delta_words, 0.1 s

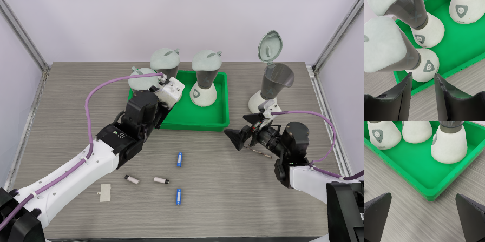R 185 726 410, -67 14 73, 74 10 66, 88. L -71 646 433, 27 42 87, 82 38 -44, 28. Camera 850, 0 86 50, 100 -1 0

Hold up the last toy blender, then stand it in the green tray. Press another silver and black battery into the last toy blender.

R right 48 down 9 away 19 tipaway 1 cw 6 open 1 L right 11 down 6 near 22 tipnear 4 cw 3 tipleft 7 open 1
